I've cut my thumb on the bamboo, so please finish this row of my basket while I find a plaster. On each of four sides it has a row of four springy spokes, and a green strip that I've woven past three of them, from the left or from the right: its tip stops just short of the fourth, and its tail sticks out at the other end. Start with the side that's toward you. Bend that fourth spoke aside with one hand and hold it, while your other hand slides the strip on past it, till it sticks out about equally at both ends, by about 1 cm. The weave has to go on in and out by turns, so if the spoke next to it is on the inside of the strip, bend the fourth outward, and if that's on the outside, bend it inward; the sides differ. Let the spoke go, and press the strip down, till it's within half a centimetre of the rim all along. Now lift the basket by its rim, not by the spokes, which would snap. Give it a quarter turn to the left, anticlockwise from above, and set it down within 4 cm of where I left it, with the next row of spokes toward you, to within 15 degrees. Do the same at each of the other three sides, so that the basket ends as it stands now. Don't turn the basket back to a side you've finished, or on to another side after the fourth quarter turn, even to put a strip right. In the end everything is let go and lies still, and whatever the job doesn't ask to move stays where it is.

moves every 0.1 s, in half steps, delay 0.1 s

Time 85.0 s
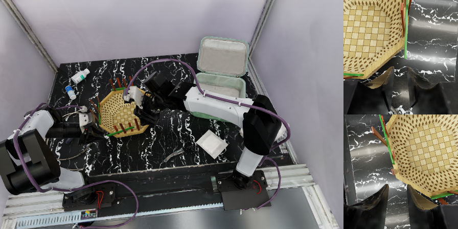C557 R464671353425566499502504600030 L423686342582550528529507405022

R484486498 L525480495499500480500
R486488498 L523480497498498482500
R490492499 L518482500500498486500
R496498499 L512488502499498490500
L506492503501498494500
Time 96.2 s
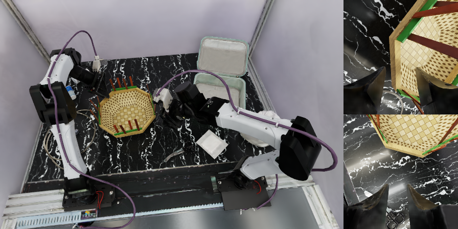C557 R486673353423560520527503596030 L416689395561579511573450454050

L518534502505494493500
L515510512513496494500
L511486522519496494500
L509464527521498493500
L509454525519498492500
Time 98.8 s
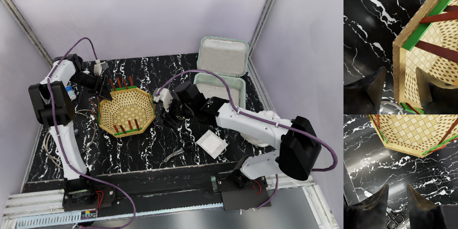C557 R486673353423560520527503596030 L418692396563576516573449454050

L469472502
L476484495
L479496489492500499500
L486508486492500499500
L491512491494502499500
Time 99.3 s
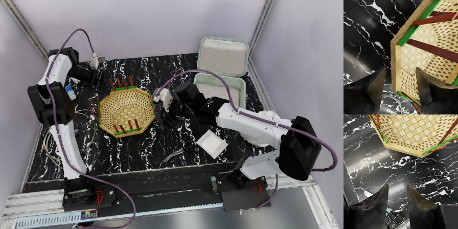C557 R486673353423560520527503596030 L416686397563576516573449454050

L495512495
L496510498
L498502498
L500494500
L498492500
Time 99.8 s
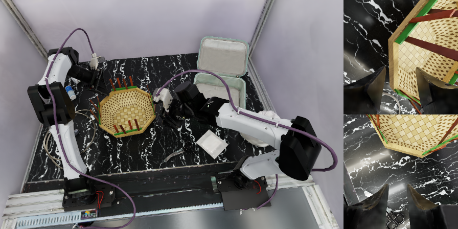C557 R486673353423560520527503596030 L416684397563576516573449455050

L498496498
L501524492
L503544490
L507564489
L509574489
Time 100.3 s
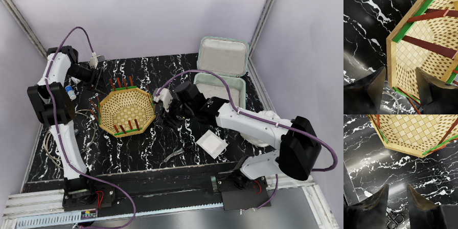C557 R486673353423560520527503596030 L417687395563576513573447456050

L510558497
L507538505508500503500
L505514511512500503500
L501502508510500503500
L499496504508500503500
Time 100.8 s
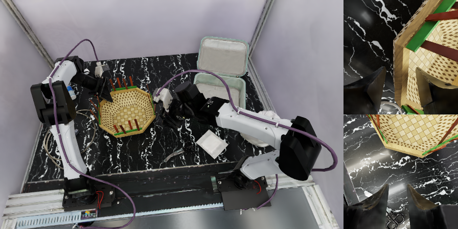C557 R486673353423560520527503596030 L418696395564576512572447456050

L500492500506500503500
L500492498
L500492498
L500492498
L500492500
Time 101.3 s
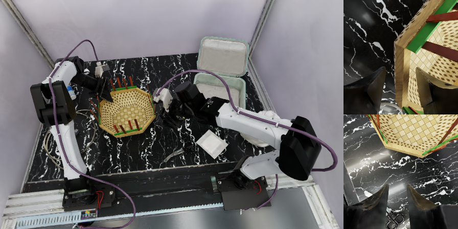C557 R486673353423560520527503596030 L418696395563576513573447456050

hold
hold
L498504498
L498506498
L498504498
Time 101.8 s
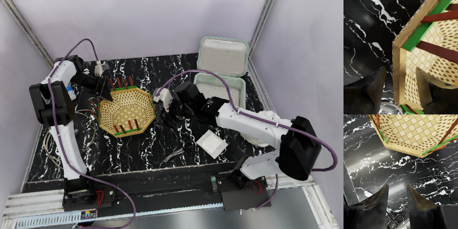C557 R486673353423560520527503596030 L419695395563576514573448455050

L498504500
hold
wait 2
L498502500500500500460
L498502500500500500460
L500502500500500500461
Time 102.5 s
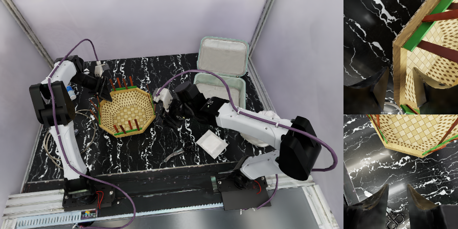C557 R486673353423560520527503596030 L418695395563577514573448455018

L500502500500500500483
L500502500500500500483
L500502500500500500483
L504494499499498496490
L506488497499498494490
L513466494497498490490
L519446490496496485490
L519426492496496485490
L519406490496494485490
L514398486498486486490
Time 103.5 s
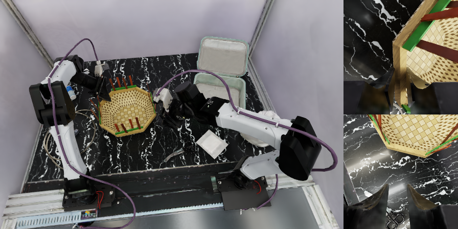C557 R486673353423560520527503596030 L418692395563577514573449455017

L511402477496480485490
L503418462496468485490
L498434453496458483490
L491454444498444484490
L478462453504432486490
